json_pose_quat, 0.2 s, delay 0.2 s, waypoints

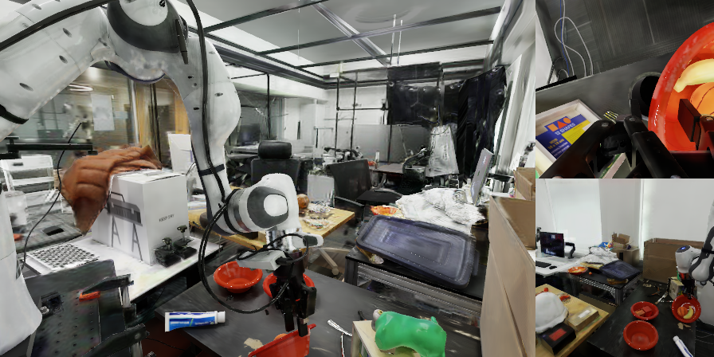R 505 -192 138, -13 -38 -91, -5 92 -38, 40. Camera 168 -564 577, 56 80 -20, 82 -57 0
{"arm": {"position": [0.505, -0.192, 0.138], "rotation": [0.069, 0.013, -0.978, 0.195], "gripper": 0.040}}

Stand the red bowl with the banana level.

{"arm": {"position": [0.514, -0.196, 0.127], "rotation": [0.065, 0.012, -0.978, 0.198]}}
